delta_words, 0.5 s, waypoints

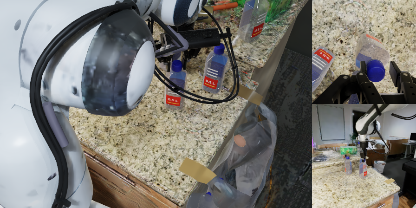R 56 699 679, 0 100 -1, -98 -1 -20, 41. Camera 874, 0 79 61, 100 0 0

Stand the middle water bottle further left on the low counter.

R up 10 away 6 tipaway 1 close 41
